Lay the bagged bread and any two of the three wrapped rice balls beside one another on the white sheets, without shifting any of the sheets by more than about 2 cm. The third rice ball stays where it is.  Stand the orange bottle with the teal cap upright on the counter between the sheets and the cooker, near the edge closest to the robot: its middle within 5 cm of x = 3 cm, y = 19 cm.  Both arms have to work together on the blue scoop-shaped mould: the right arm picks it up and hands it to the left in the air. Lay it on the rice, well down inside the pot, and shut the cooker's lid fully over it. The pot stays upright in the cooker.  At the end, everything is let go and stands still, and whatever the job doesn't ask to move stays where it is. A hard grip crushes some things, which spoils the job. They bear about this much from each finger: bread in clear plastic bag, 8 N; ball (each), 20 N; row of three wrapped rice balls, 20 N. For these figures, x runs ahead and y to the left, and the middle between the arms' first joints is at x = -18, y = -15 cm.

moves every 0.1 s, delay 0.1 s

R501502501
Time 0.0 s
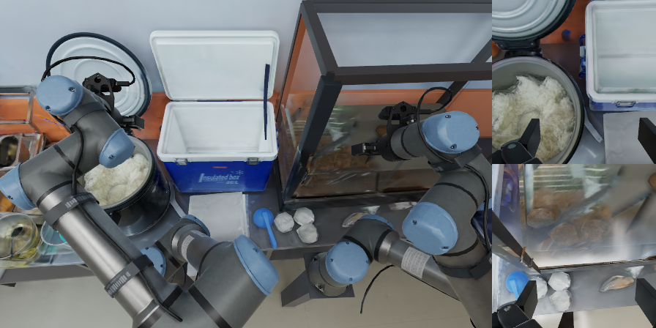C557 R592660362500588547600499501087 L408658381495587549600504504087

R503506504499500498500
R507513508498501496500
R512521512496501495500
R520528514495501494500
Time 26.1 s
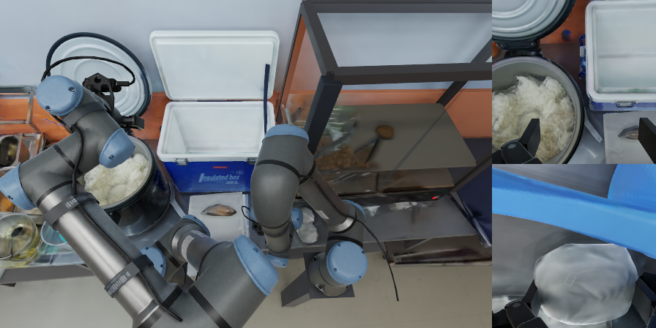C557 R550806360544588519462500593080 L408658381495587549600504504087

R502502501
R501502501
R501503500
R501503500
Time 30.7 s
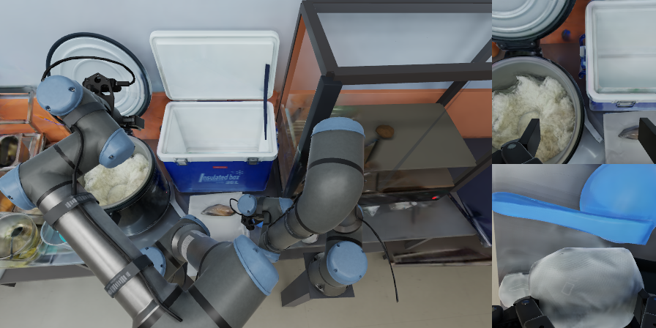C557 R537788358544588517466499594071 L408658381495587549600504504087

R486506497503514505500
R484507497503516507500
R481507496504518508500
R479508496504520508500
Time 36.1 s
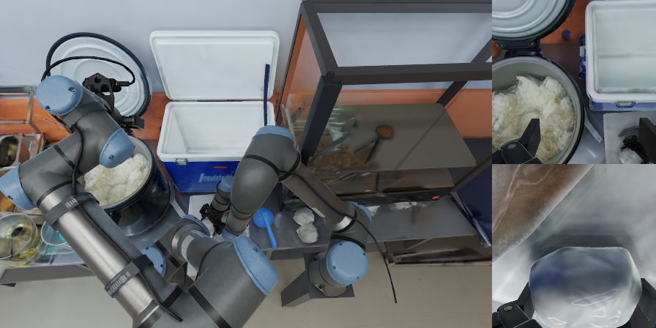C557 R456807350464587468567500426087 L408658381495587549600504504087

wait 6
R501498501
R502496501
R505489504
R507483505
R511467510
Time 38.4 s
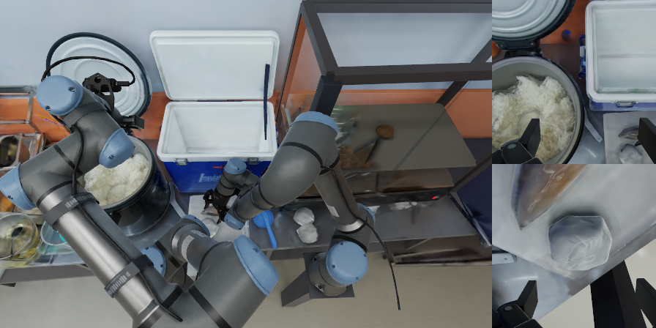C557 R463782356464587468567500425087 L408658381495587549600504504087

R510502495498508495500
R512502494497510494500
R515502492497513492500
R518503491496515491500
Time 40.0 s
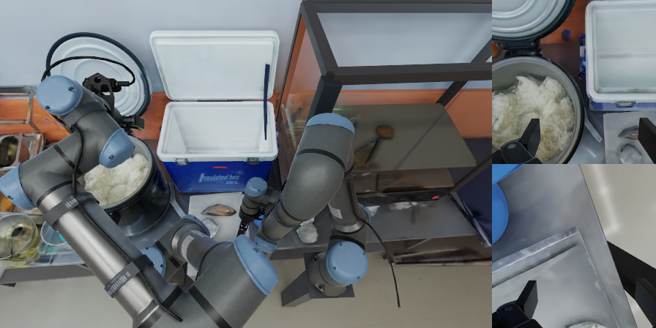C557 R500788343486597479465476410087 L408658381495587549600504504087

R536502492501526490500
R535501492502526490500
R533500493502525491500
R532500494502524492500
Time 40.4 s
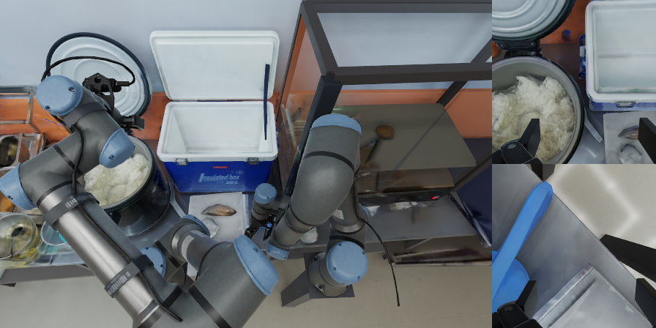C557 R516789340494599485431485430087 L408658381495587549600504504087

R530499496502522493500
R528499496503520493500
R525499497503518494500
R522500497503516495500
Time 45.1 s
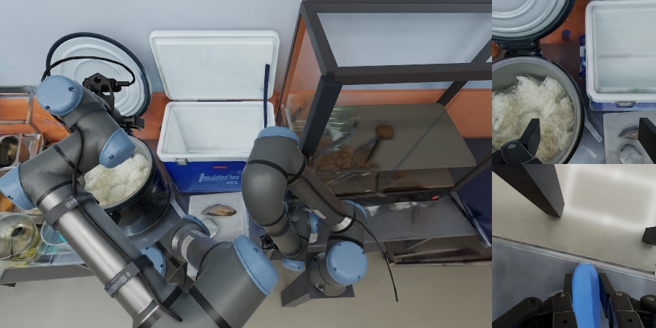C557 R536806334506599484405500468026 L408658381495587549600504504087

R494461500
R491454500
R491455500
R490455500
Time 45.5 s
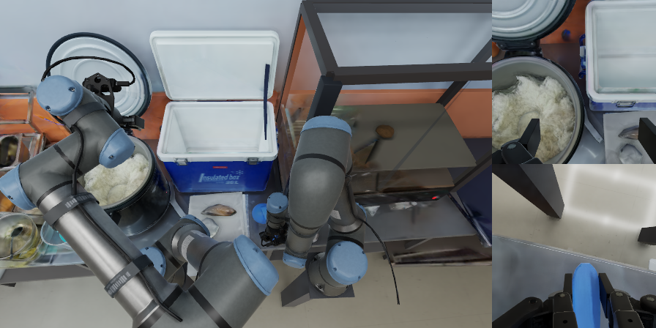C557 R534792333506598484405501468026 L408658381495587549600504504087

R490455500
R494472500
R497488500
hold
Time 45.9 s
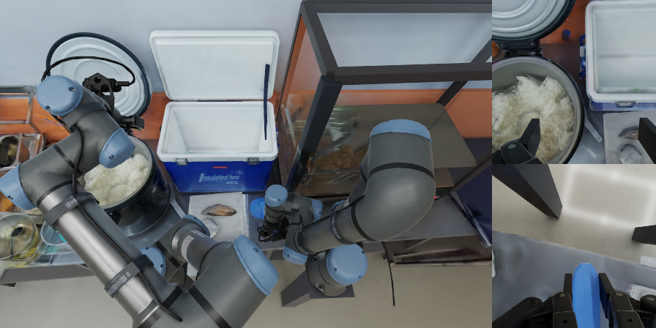C557 R531778333506599484405500468026 L408658381495587549600504504087

hold
hold
R494497503501497501490
R477486510503490504490
R455469520506481507490
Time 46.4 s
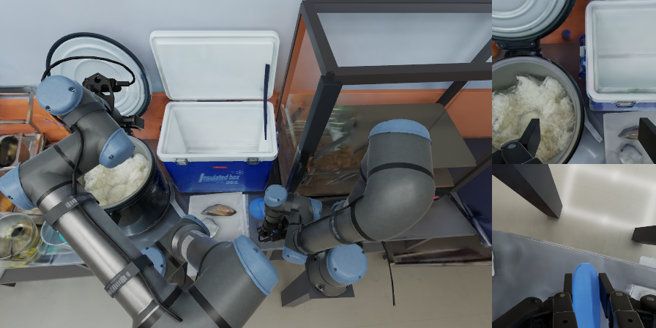C557 R529778334505599484406500465026 L408658381495587549600504504087

R437448526509474510490
R429429528511469511490
R431414525513467511490
R439406520514467510490
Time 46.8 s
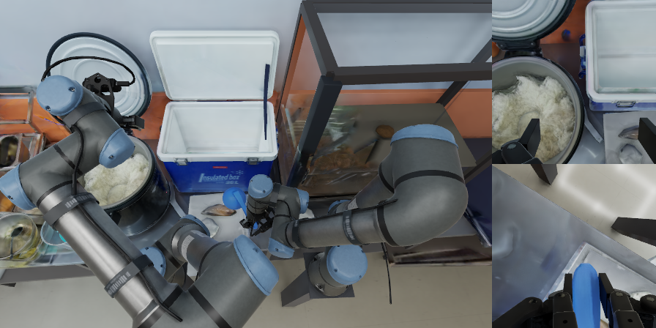C557 R503754343494600497427494432026 L408658381495587549600504504087

R453409514513471508490
R468422509511477506490
R483449505507485503490
R494477502503493502490
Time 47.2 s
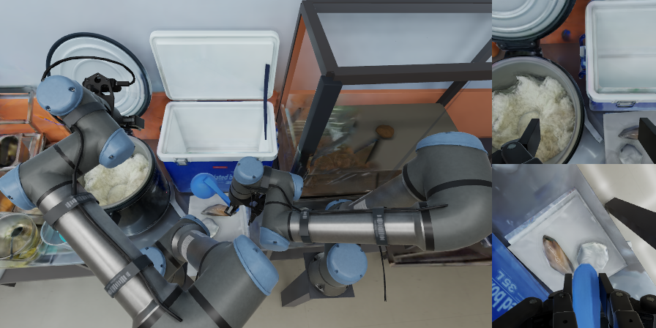C557 R489725346484598508452500412026 L408658381495587549600504504087

R499495501
hold
hold
hold
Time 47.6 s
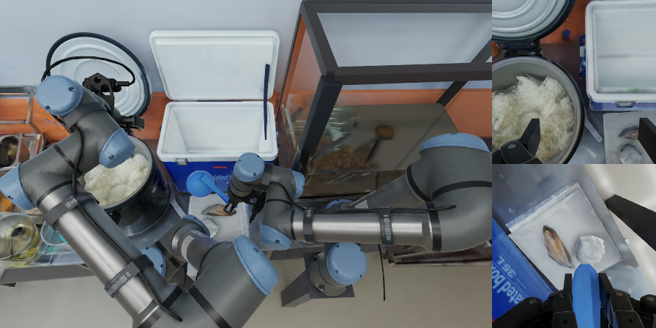C557 R489723347484598508453499412026 L408658381495587549600504504087

L502501500500499499500
L506504500499498497500
L513508501498495494500
L520512501496493491500
L526516501495490488500
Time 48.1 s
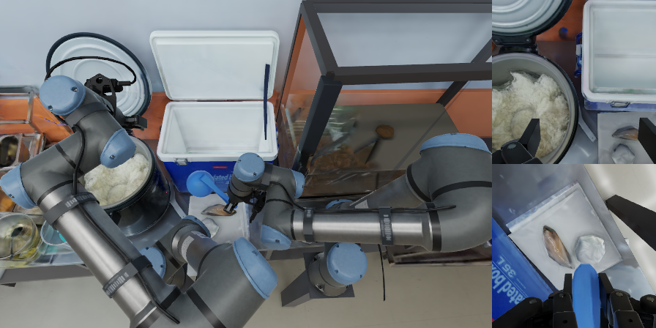C557 R489723347484598508453500412026 L411660382497588547600499508087

L531519499494488486500
L534521498492486486500
L536522496491486486500
L537522495490485487500
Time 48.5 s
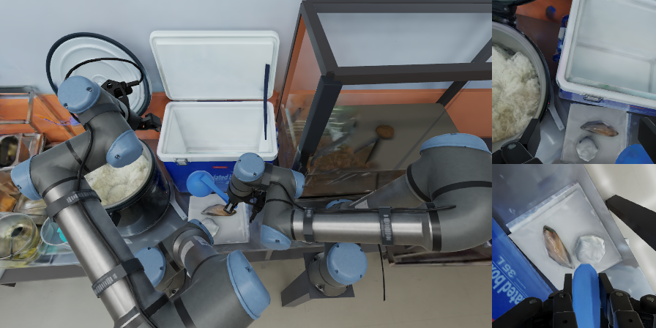C557 R489723347484598508453500412026 L423667382507592540595482526087

L537522493490485487500
L536520492489485489500
L532519491489486490500
L528517490490488492500
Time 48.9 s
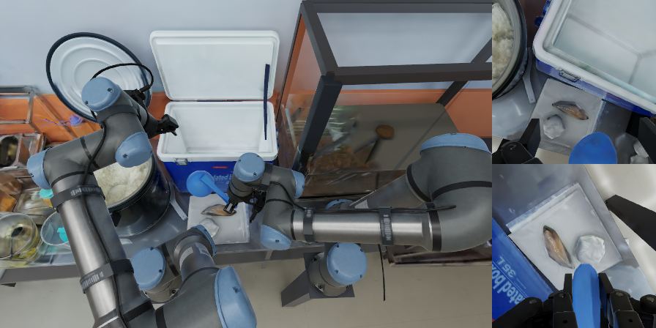C557 R489723347484598508453500412026 L435674380514594531586473544087

L523514491492490494500
L518511493494492496500
L511507496496495498500
L505504498498498499500
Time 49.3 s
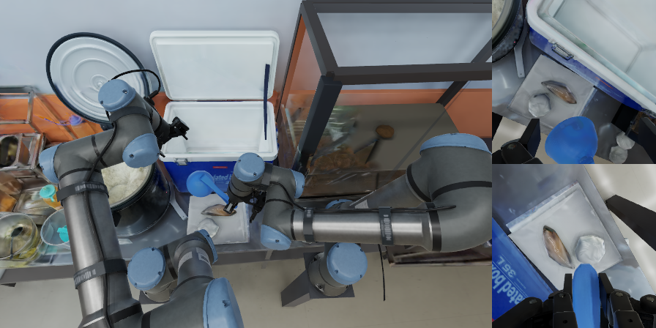C557 R489723347484598508453500412026 L443679377517595524577471557087

L501501499
hold
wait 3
L503501499499499500500
L509505496497497499500
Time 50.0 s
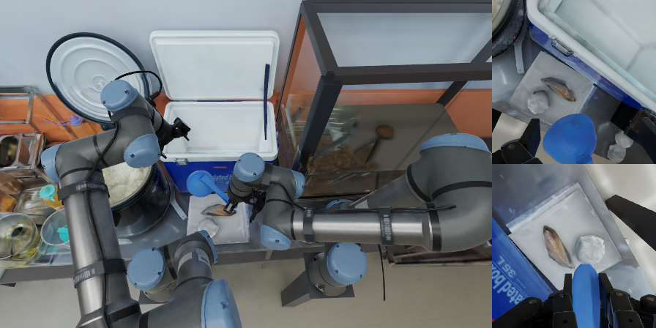C557 R489723347484598508453500412026 L444679377518596523576472558087

L518510491494494497500
L526516486490492496500
L532519481488490496500
L536522476486488497500
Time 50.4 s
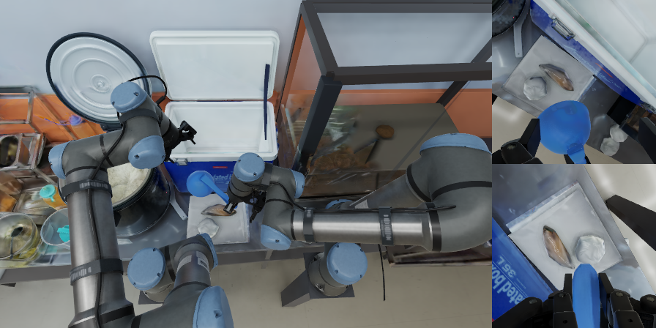C557 R489723347484598508453500412026 L451683374520597517570474566087

L537522473485487498500
L536523470484487499500
L533521470485488501500
L529519470487488502500
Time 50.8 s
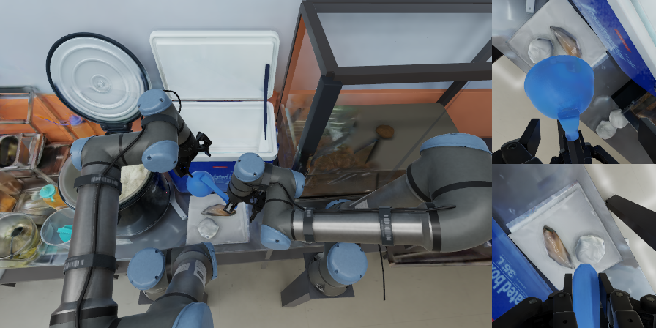C557 R489723347484598508453500412026 L466692363522598500556488582087

L523516474489490503500
L517513478491492503500
L510508486494496502500
L505504494497498501500
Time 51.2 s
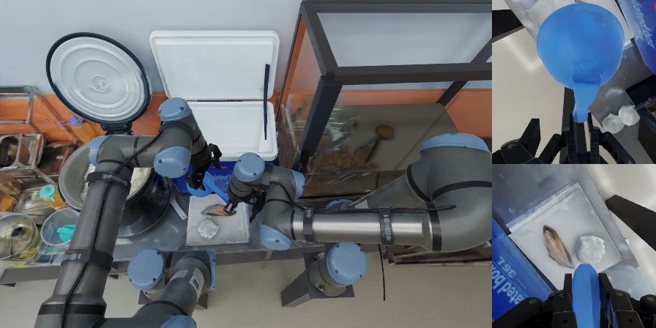C557 R489723347484598508453500412026 L473696356519598491548499588087

L501501499
hold
hold
hold
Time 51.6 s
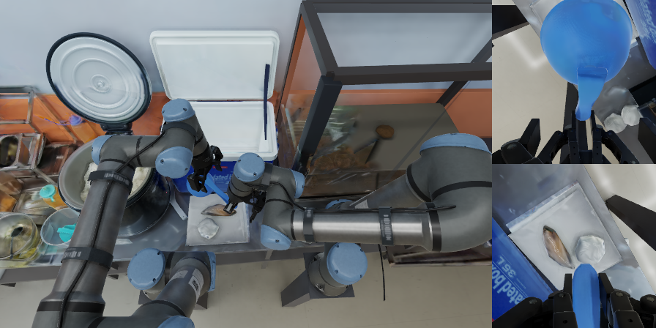C557 R489723347484598508453500412026 L474697355519598489547500588087

L501506499501500500470
L503511499501500500470
L503515498500500500471
L503513499500500500487
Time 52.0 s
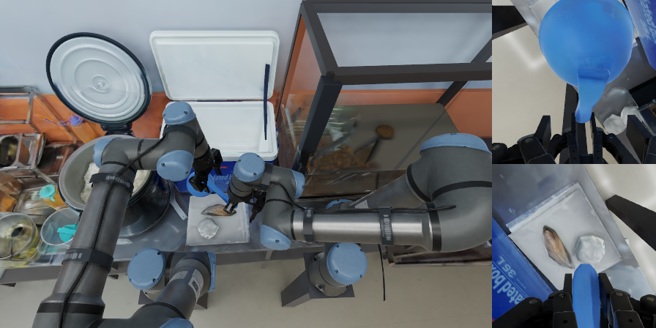C557 R489723347484598508453500412026 L474700355519598490547500588057

L503512499
L502508499
L502507499
L502507499
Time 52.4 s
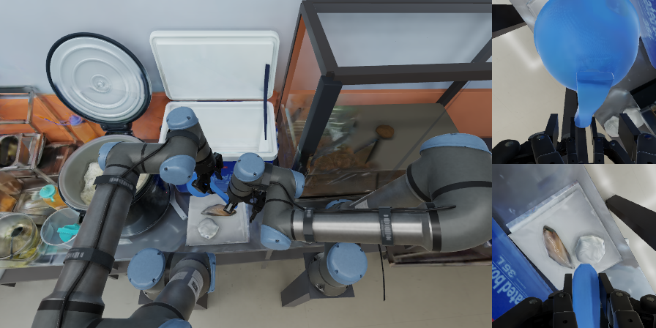C557 R489723347484598508453500412026 L475703354519598490547500588057

L502509499
L502508499
L502508500
L502507500
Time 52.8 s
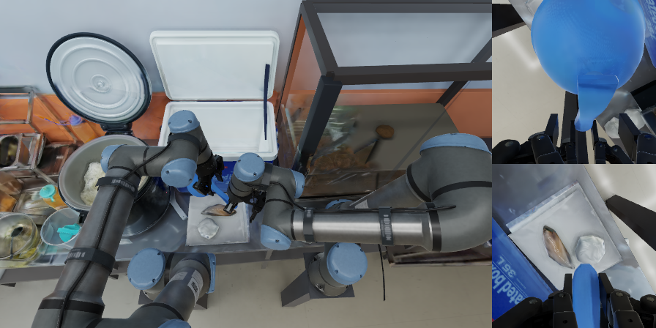C557 R489723347484598508453500412026 L476706354519598490547500588057

L501506499
L501505499
L501505499
L501505500
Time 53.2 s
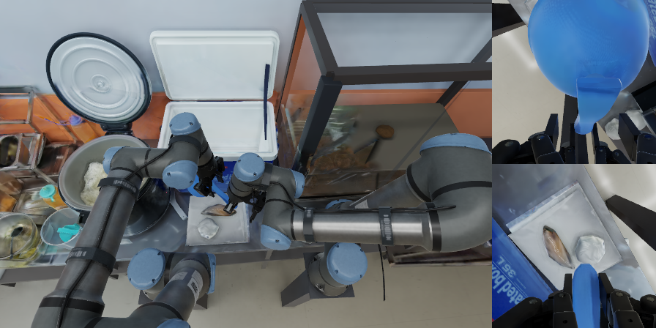C557 R489723347484598508453500412026 L476708354519598490547500588057

L501504500
L501503500
L501503499
L501503499
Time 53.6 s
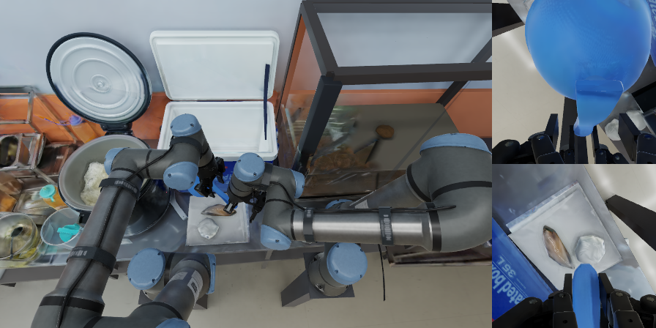C557 R489723347484598508453500412026 L476709354519598490547500588057

L501503499
L501503500
L501503500
L501503500
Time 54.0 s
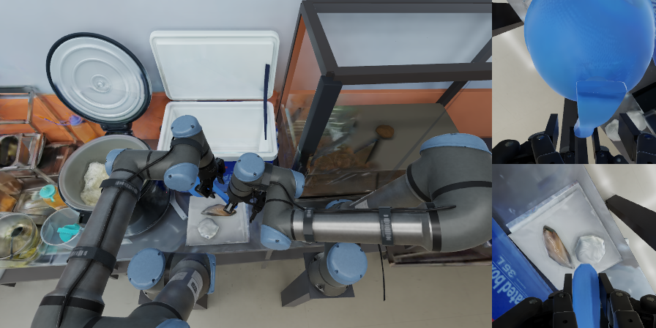C557 R489723347484598508453500412026 L477710354519598490547500588057

L501503499
L501503499
L501503500
L501503500
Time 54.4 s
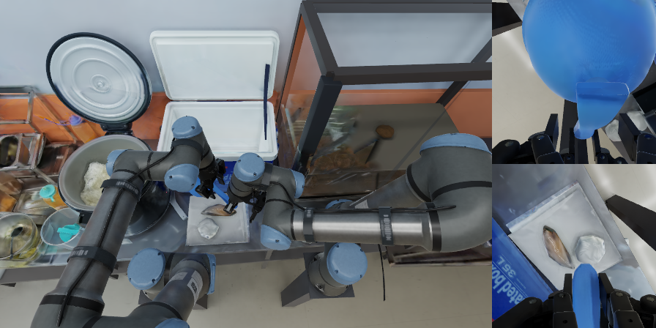C557 R489723347484598508453500412026 L477711354519598490547500588057

L501504500
L501502499
hold
hold
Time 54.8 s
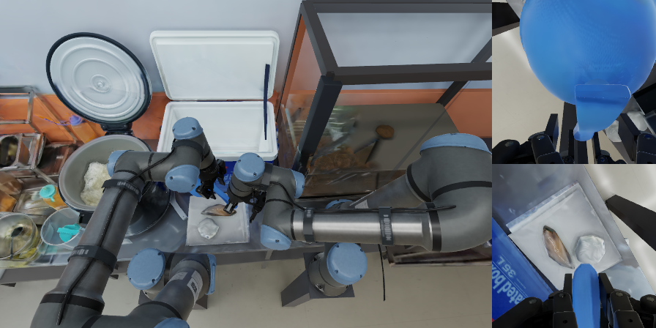C557 R489723347484598508453500412026 L477712354519598490547500588057

hold
L500500500500500500460
L500500500500500500460
L500500500500500500460
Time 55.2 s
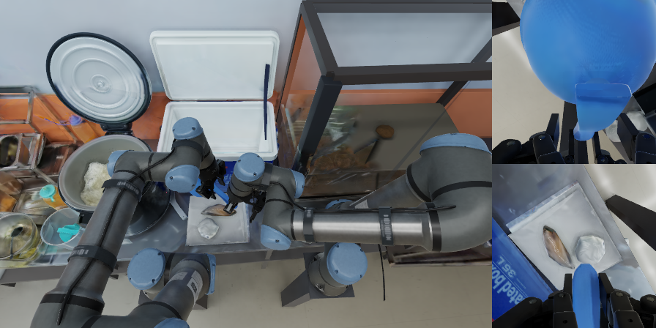C557 R489723347484598508453500412026 L477712354519598490547500588048

L500500500500500500461
L500500500500500500476
L500500500500500500480
L500500500500500500480
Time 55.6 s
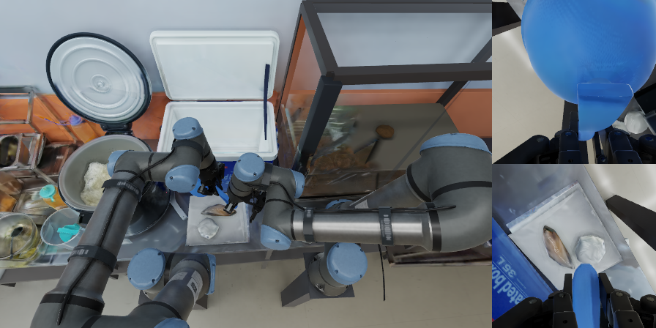C557 R489723347484598508453500412026 L477712354519598490547500588021

L500500500500500500480
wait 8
R500500500500500500531
R500500500500500500531
R500500500500500500531
R500500500501500500523
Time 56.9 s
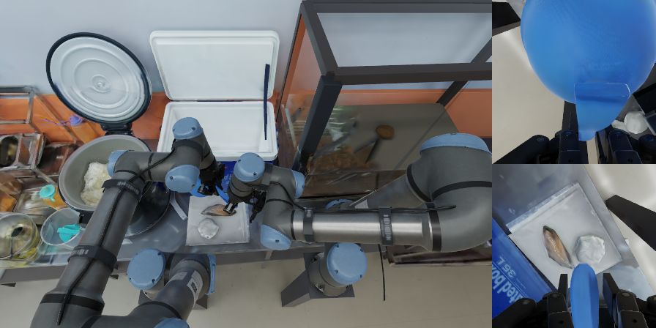C557 R489723347484598508453499412040 L477712354519598490547500588021

R500500500501500500510
hold
hold
hold
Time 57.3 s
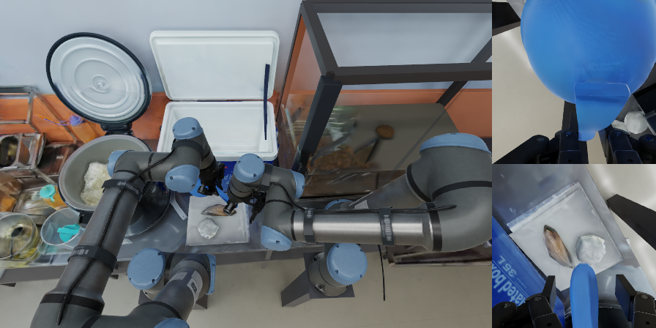C557 R489723347484598509453500412057 L477712354519598490547500588021

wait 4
R500497500
R501495499
R502487499
R502482498
R503468497
R505460496
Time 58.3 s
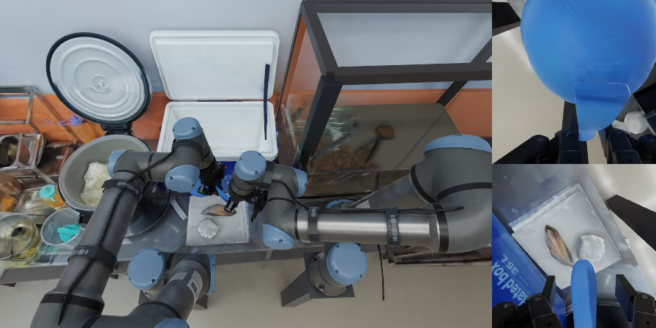C557 R490719346484598509453500412057 L477712354519598490547500588021

R522456497500500500530
R537461497500500500530
R548463497500501500530
R548464497500502500517
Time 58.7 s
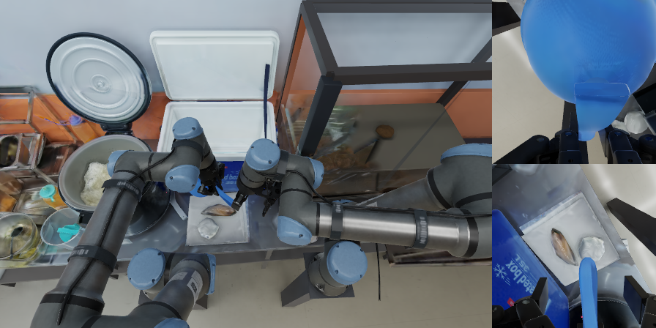C557 R500704345484598509453500412076 L477712354519598490547500588021

R536474498500503500500
R523484499500503500500
R514491499500503500500
R514491499500503500500
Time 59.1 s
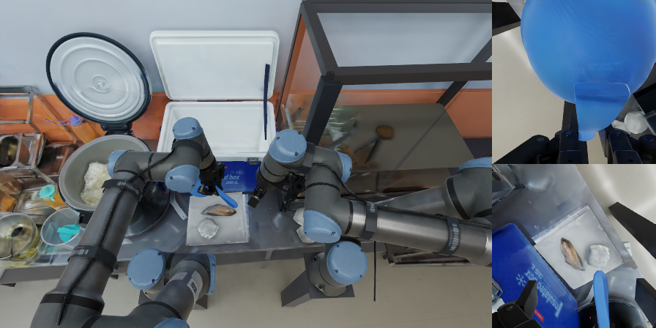C557 R512695345485598509450501413087 L477712354519598490547500588021

R514491499500503501500
R514491499500503501500
R514491500500503500500
R511493500
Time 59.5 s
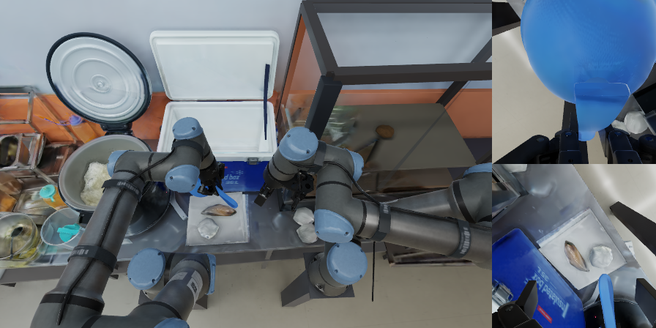C557 R517693345484598510447500415087 L477712354519598490547500588021

R511493500500503500500
R512493499500504500500
R515492499500504500500
R515492499500504500500
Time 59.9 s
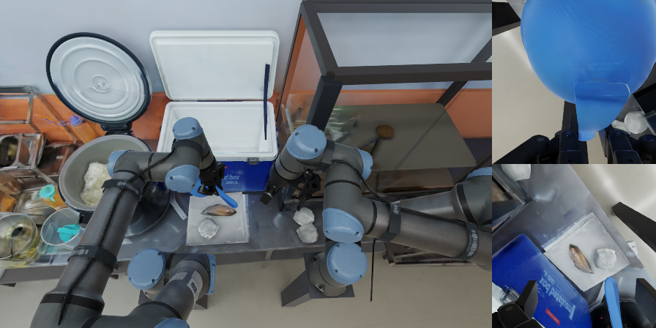C557 R522690345485598510444500417087 L477712354519598490547500588021

R515492499500504501500
R514492499500505501500
R514492500500504500500
R512493500500503500500
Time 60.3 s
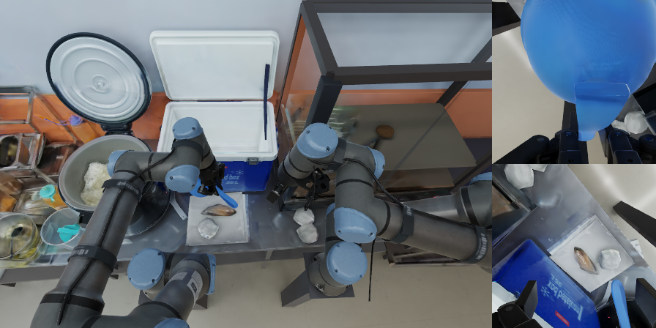C557 R527688344485598511440500420087 L477712354519598490547500588021

R512493500500503500500
R513493499500504500500
R515493499500505500500
R515493499500505500500
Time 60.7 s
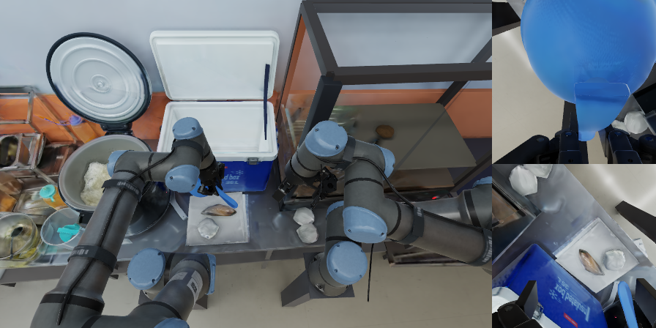C557 R532686344486598512436500423087 L477712354519598490547500588021

R515493499500505500500
R515492499500505500500
R515492499500505500500
R512494500500504500500
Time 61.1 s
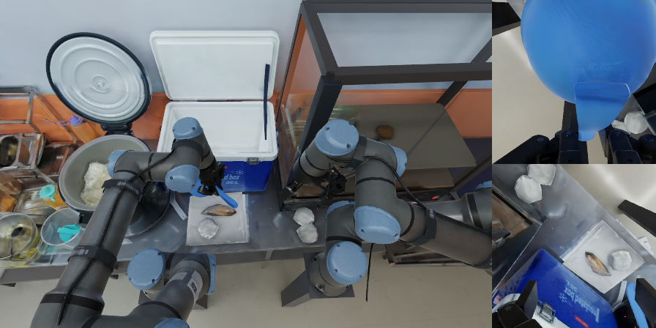C557 R537683344487598512432500427087 L477712354519598490547500588021

R512494500500504500500
R513494500500504500500
R515492499500505501500
R515493499500505500500
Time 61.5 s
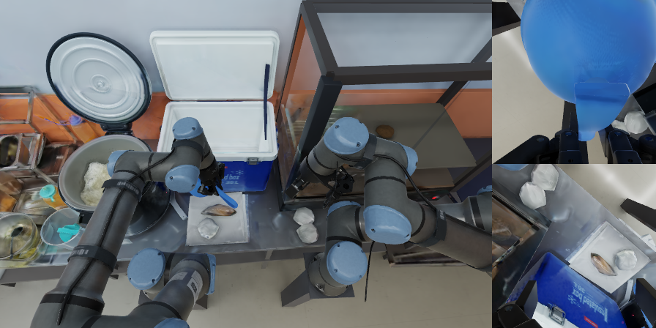C557 R543681344488598513427500431087 L477712354519598490547500588021

R515492499500505500500
R515493499500504500500
R515492499500504501500
R512494499500504500500
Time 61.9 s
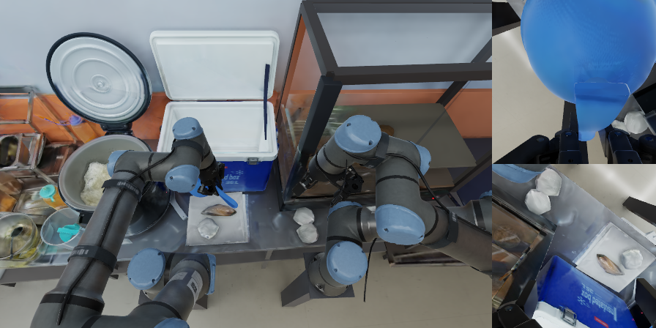C557 R547679344488598514424500435087 L477712354519598490547500588021

R512494499500504500500
R513494499500504500500
R516492499500505500500
R515492499500505500500
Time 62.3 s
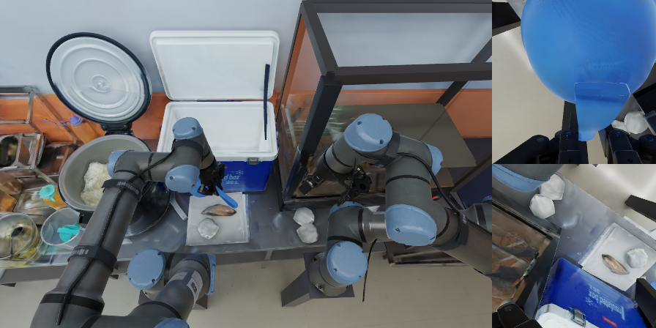C557 R553677344489598514420500440087 L477712354519598490547500588021

R515493499500505500500
R515493499500505501500
R516493499500505500500
R512494499500504500500
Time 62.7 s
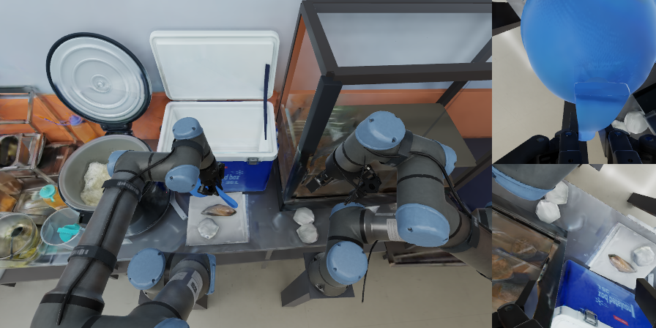C557 R558675344490598515417500444087 L477712354519598490547500588021

R512494499500504500500
R513493500500504500500
R516492499500505500500
R515493499500504500500
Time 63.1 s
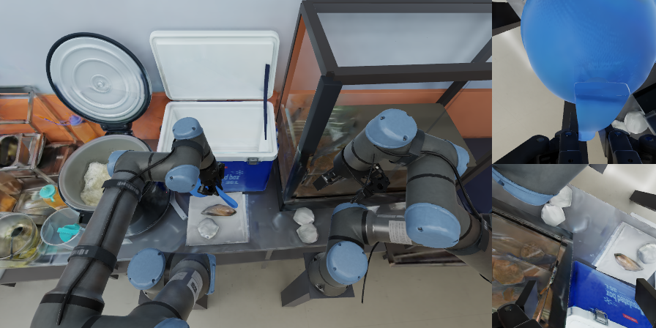C557 R563673344491598515414500449087 L477712354519598490547500588021

R515493499500505500500
R515493499500505500500
R516492499500505500500
R513494499501503500500
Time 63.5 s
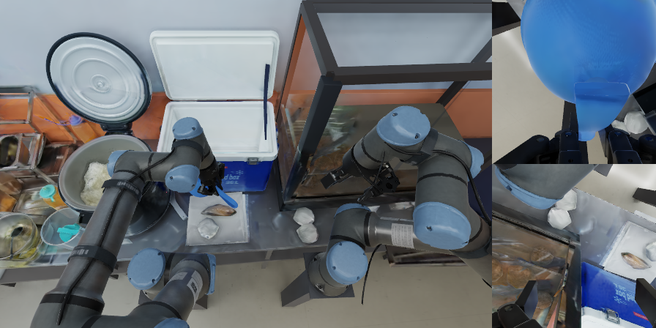C557 R568670343492598516411500454087 L477712354519598490547500588021

R513494499501503500500
R512494499500504500500
R515493499500505501500
R515493499500505500500
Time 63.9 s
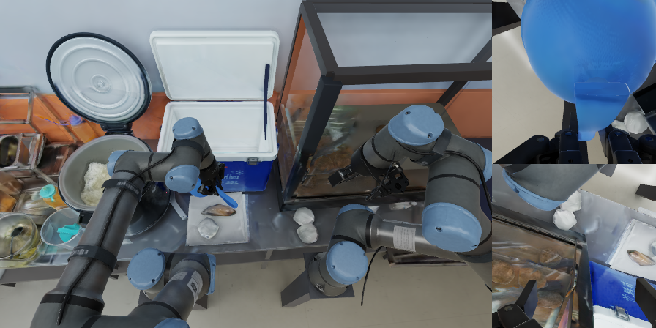C557 R573668343493598517409500458087 L477712354519598490547500588021

R515493499500505500500
R515492499500505500500
R515493499500505500500
R511494499500503500500
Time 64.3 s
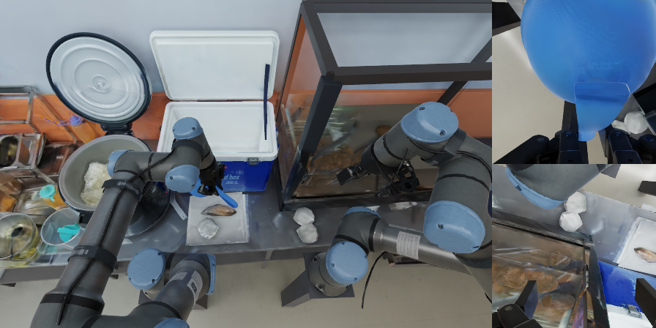C557 R579666343494598518406500465087 L477712354519598490547500588021

R512495499499504500500
R513494499499504500500
R515493499500505500500
R514493499500504500500
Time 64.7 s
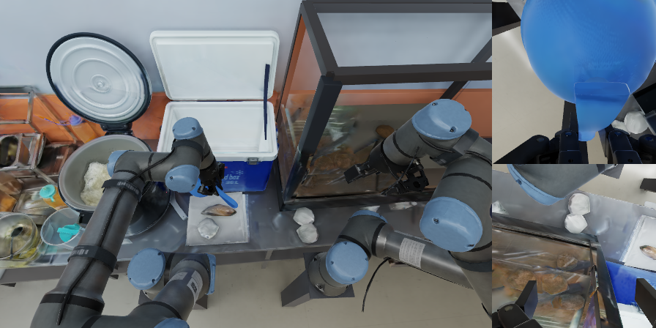C557 R583664343495598517405500469087 L477712354519598490547500588021

R514493499500504500500
R515493499500505500500
R514493499500505500500
R512494499500504500500
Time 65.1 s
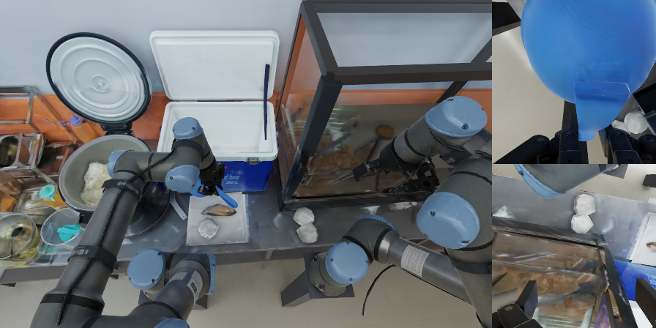C557 R589662343496598518403500474087 L477712354519598490547500588021

R510494500500503501500
R509495500500503501500
R509495500500503500500
R508495500500503500500
